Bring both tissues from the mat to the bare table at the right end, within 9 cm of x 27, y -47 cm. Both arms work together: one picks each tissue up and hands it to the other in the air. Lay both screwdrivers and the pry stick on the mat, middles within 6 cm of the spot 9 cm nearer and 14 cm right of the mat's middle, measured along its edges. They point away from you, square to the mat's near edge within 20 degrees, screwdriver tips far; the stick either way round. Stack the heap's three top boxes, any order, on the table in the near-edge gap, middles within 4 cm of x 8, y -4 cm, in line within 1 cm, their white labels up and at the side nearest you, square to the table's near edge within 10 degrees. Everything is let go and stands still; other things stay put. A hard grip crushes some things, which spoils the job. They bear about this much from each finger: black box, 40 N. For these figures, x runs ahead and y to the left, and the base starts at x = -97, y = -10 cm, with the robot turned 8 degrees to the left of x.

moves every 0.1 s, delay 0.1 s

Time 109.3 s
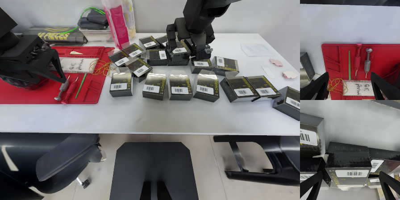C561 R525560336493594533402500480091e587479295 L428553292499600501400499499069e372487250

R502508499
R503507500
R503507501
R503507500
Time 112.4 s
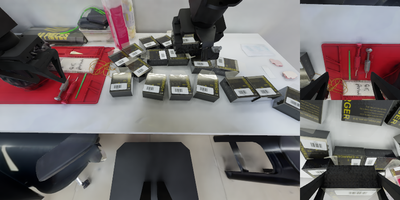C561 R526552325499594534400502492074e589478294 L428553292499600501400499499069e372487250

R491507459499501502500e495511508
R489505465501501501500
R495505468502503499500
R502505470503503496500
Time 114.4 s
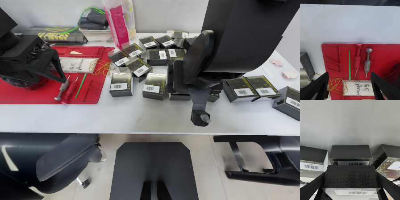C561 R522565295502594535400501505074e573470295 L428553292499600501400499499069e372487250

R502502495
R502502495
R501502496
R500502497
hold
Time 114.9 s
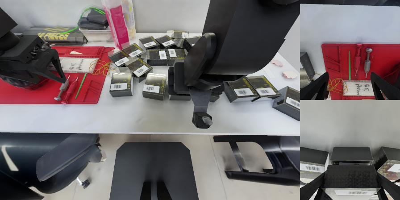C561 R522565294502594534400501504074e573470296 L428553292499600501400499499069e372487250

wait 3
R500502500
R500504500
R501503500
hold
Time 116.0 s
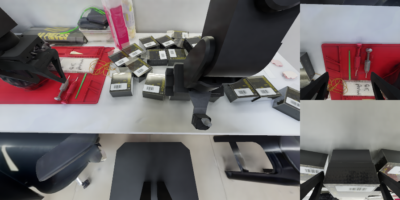C561 R522566293502594533400501504087e574471296 L428553292499600501400499499069e372487250

R503468515500499500500e524492485
R505464528499498502500
R505474541499501504500
R505487541496501504500
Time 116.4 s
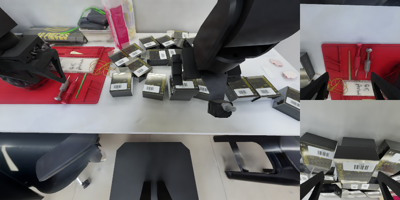C561 R526556298504595531400505497087e581471293 L428553292499600501400499499069e372487250

R506499537493501504500
R506498537493501504513e521522501
R509493532493499502513e510482484
R515493530495497499508
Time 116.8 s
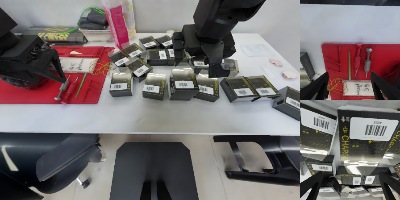C561 R527555314499597522400500493095e592483296 L428553292499600501400499499069e372487250

R523496533496499497500
R522497538495501498500
R521496542496503499500
R519496544497502499500
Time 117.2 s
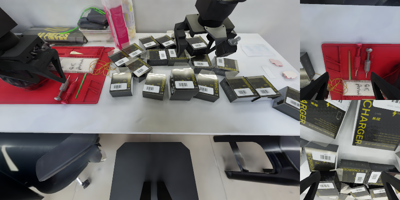C561 R532555324499599513401502485099e591473290 L428553292499600501400499499069e372487250

R518496543496501499500
R519496543497501499500
R516496543498501499500e500513509
R512499537498501499500e501518512
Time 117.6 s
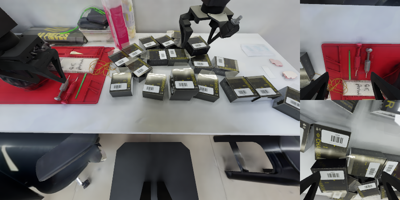C561 R538554339501600507402502481099e589473291 L428553292499600501400499499069e372487250

R506505528496501503500
R508501523
R508497522500502500500
R506498518
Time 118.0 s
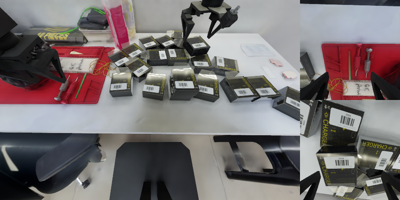C561 R541555348499600502402500479099e589478294 L428553292499600501400499499069e372487250

R504501515499501499500e499511507
R504502512e500512507
R500502511499501502500
R503498511499500501500
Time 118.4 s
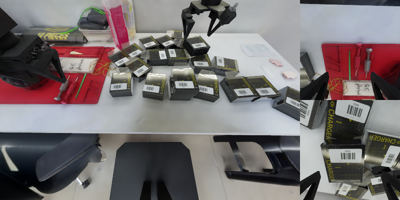C561 R542556352501600501403501478099e589481296 L428553292499600501400499499069e372487250

R503497512
R503499511
R501500507
R500499505
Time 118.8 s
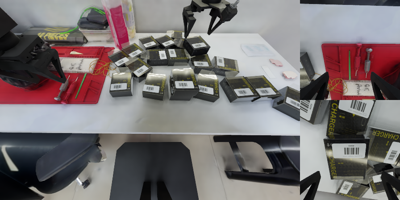C561 R543556354500600500403500477099e588482297 L428553292499600501400499499069e372487250

R499499504
R499499504
R499499503
R500499503
R500499503
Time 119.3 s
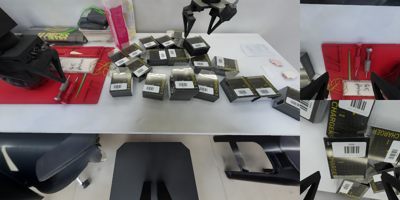C561 R543556355500600500403500478099e588482297 L428553292499600501400499499069e372487250

hold
hold
hold
hold
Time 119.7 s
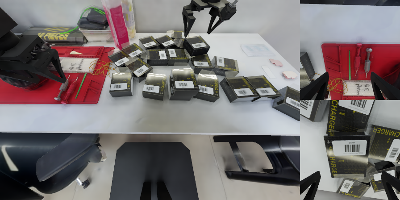C561 R543556355500600500402500478099e588482297 L428553292499600501400499499069e372487250

R501502498499500500494
R502505497499499500494
R503506496500499500495
R505507494
R505507492
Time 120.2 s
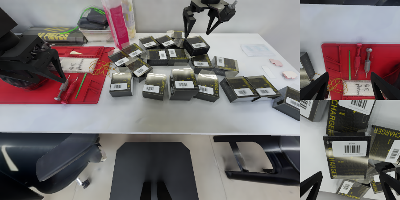C561 R543557355500600500403500477093e588482297 L428553292499600501400499499069e372487250

R506509491
R507508492498499500500
R506509494
R505509495e509509500
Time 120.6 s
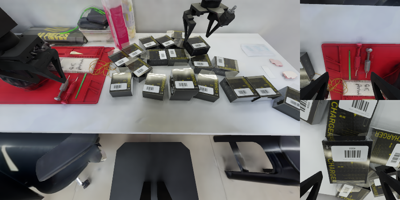C561 R544559354500600500403500476093e589483297 L428553292499600501400499499069e372487250

R505509495e509509500
R502509494
R502506496
R502505496
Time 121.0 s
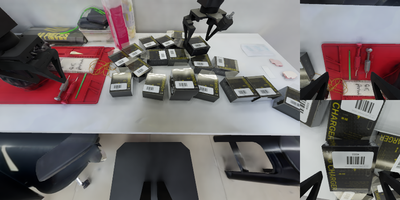C561 R545562354501600499403501476093e590486298 L428553292499600501400499499069e372487250

R502507496
R502508496
R502507496
R502507496
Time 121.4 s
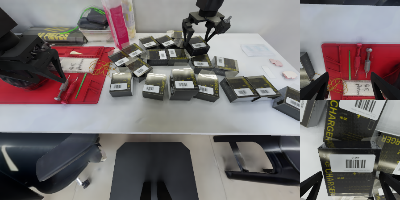C561 R545564354501600499403501476093e590487299 L428553292499600501400499499069e372487250

R502507497
R502507496
R503504496
R503501496
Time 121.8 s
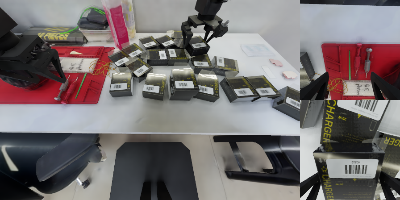C561 R544566354501600499403500476093e590488299 L428553292499600501400499499069e372487250

R503500497500500501494
R503500497500500501494
R503500496500500501489
R501500497500500500489
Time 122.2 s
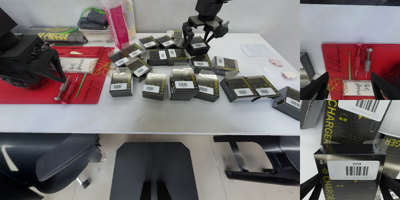C561 R545567353500600499403500476085e590489299 L428553292499600501400499499069e372487250

R499499499500500500489
R499499500500500500492e503503500
R499499500500500500495e503504500
R499501499500500501495
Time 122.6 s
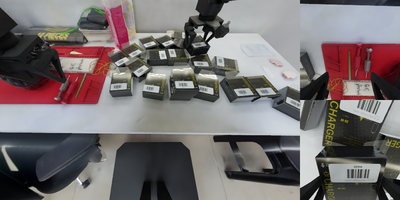C561 R545566353501600499403501476074e591489299 L428553292499600501400499499069e372487250

R502501499
R502500500500501500506
hold
hold
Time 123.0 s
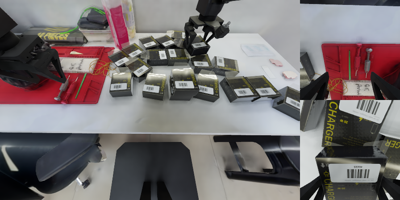C561 R545567353500600499403500476074e592489299 L428553292499600501400499499069e372487250

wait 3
R500489500
R500479500
R498461499
R496446497
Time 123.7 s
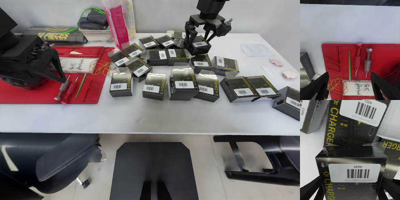C561 R546563352501600497403500477074e592488298 L428553292499600501400499499069e372487250

R490459486503502501500
R485482473502504501500
R482497463499502500500e499485492
R481499461499502500500e497485493
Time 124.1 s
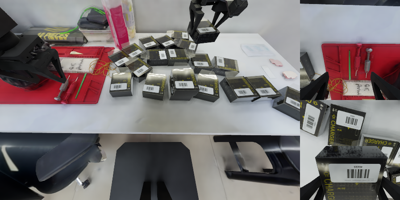C561 R542551345499600499401499483074e593480293 L428553292499600501400499499069e372487250

R483493465501502498500
R481496464500501499500
R478498464500501500500
R478497463500501500500
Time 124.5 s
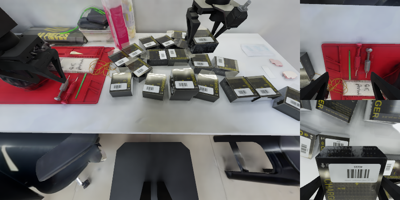C561 R537551332500600499400500492074e593477291 L428553292499600501400499499069e372487250

R477498463500501500500
R477500463500500500500
R477503462499500499500
R477503462499500500500
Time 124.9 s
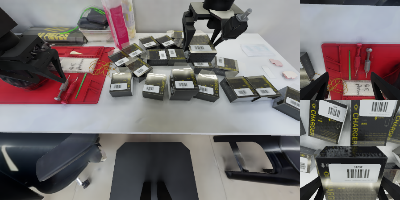C561 R531550319500600500400500500074e593479292 L428553292499600501400499499069e372487250

R477502466500499501500e486504510
R480503471500499501500e483486501
R487494489504502498500
R491494495
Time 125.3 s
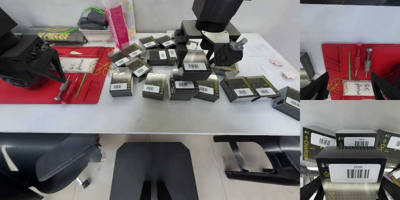C561 R525552304500600499400500500074e590481296 L428553292499600501400499499069e372487250

R493502500
R493506497501502500500e486474491
R495508495e482469489
R501501500502500496500
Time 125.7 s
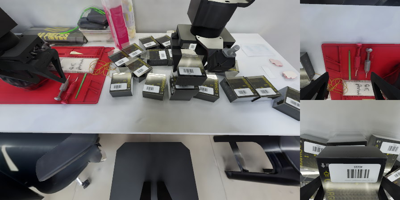C561 R522553302498600498400498503074e587477295 L428553292499600501400499499069e372487250

R500504498
R500508497e488486495
R500511497e486483494
R504507500502499496500
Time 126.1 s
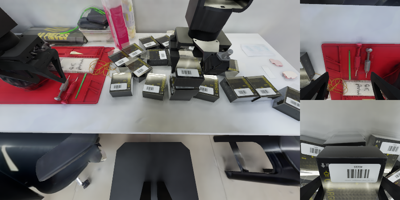C561 R522555302498600498400498504074e584472293 L428553292499600501400499499069e372487250

R500506500
R500505498
R499503498e492494499
R499502498e492493498
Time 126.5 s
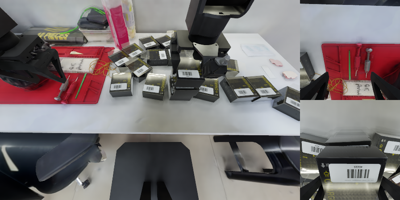C561 R522557303499600500400499504074e582469292 L428553292499600501400499499069e372487250

R501501498
hold
hold
hold
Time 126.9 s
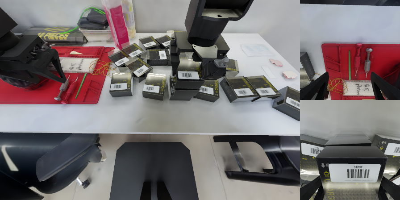C561 R522557302500600499400500504074e581468291 L428553292499600501400499499069e372487250

hold
hold
R499502500
R499504500
